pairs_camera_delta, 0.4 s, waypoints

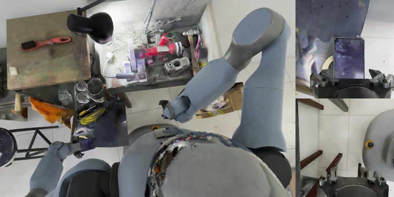R 73 62 965, -21 6 98, 22 97 -2, 55. L -440 323 1175, 6 18 98, 24 95 -19, 94. Camera 1249, 0 -19 -98

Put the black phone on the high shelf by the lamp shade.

R: grip=+1 | L: position x=-1 y=+1 z=+4 rotation rx=+0.1 ry=+0.0 rz=-0.2 grip=-59
